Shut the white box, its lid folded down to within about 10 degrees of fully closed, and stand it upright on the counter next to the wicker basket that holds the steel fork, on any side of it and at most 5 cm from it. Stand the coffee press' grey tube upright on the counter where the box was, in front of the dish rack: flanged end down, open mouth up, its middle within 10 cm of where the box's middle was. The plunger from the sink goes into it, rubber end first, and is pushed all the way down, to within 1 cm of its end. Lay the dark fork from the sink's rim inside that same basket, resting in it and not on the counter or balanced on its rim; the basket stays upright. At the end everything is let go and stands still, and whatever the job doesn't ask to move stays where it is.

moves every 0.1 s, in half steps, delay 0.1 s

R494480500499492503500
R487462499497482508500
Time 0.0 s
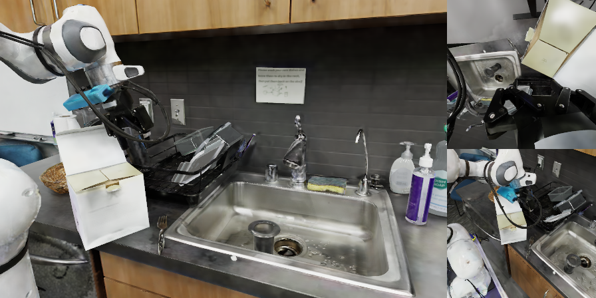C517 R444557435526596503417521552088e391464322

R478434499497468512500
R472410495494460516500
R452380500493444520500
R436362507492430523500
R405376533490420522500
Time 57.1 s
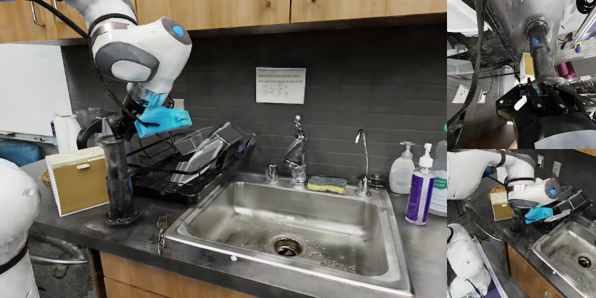C517 R432550440447571546433498426023e399463319

R497490499
R497490499
R497490499
R497490499
R498490501
R498490501
R500490500
R501492502
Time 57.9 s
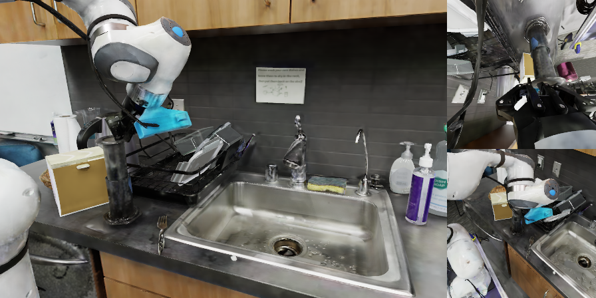C517 R432550440447571546433498425023e399463319

R501492502
R502492504
R501494502
R501496502
hold
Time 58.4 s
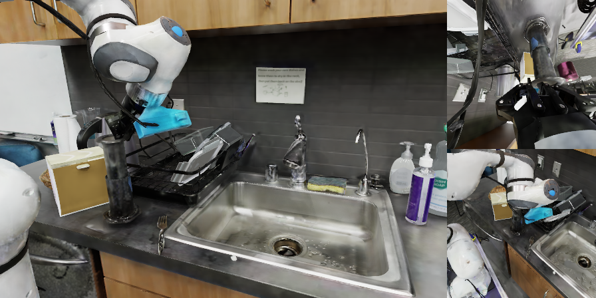C517 R432549440447570547433499426023e399463318

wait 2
R501508502
R499516503
R500528504498500501490
R500538506
R503546507
R504554509495500498490
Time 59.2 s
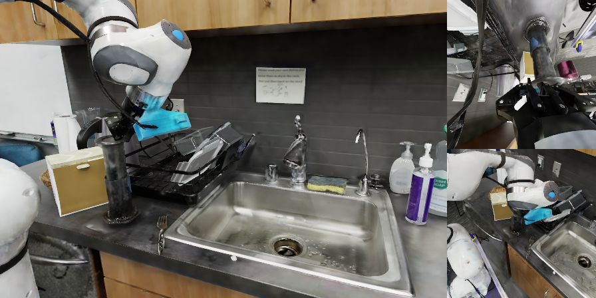C517 R431550441446569548433499426023e399463319

R502564506494500496490
R504570505494498496490
R502574504494498496490
R500574504494498496490
R500574504494498496490
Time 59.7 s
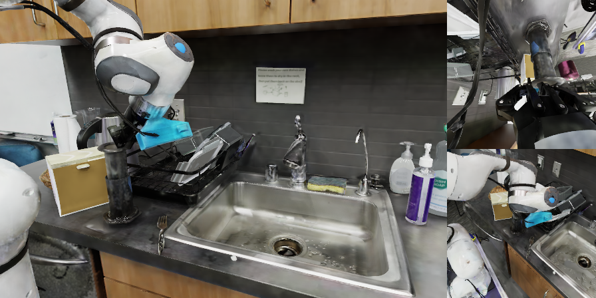C517 R432556441446569548433498426023e401462323

R499572503494498496490
R498574501494498496490
R498574501494498496490
R497574499494498496490
R497578497494496496490
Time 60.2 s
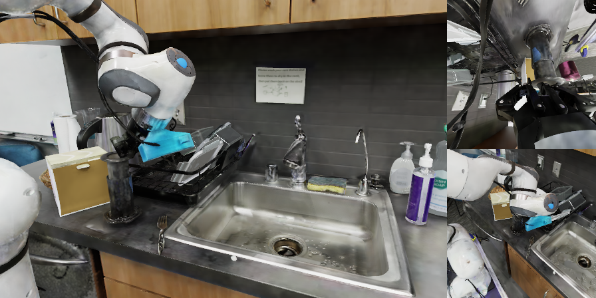C517 R432562442446569548432498427023e404460327

R496588495494496496490
R494588496494496496490
R495578498494496496490
R495568498494498496490
R494552496494498496490
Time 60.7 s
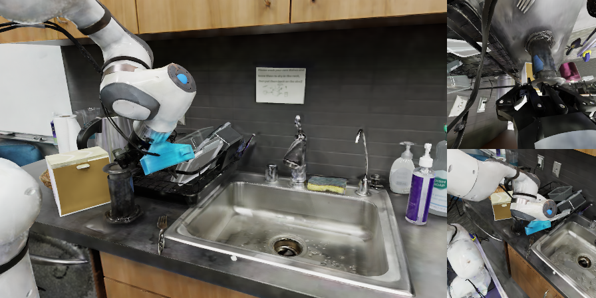C517 R432571442446569548432498426023e407459331

R495540498495498498490
R494532496495498498490
R495528498495498498490
R495528498495498498490
R495528498497498497490
R497526497
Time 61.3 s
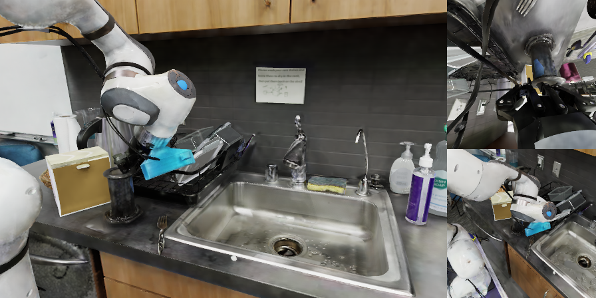C517 R432573442446570547432498426023e408459333

R497520497
R498518494
R498518494
R498518494
R498518494
R498518494
R498518494
R498518494
R498518494
R498518494
R498510496497498497517
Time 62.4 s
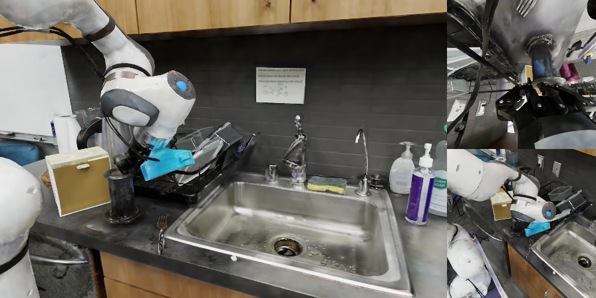C517 R432574442446570547432498426023e408459333

R499504498497498497517
R499504498497498497517
R501502497497498499510
R511476491
R522452484
